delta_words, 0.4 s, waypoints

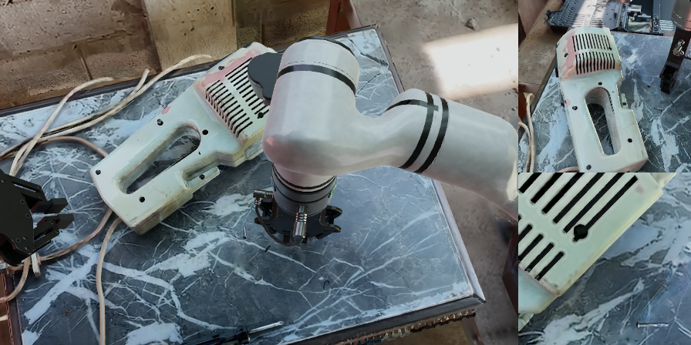R 41 779 243, 0 100 0, 99 0 -12, 14. L -193 661 225, 60 74 30, 44 0 -90, 13. Camera 790, 0 93 38, 100 0 0

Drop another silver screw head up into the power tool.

R right 3 up 1 away 18 tipaway 0 open 1 L right 0 tipaway 0 close 1
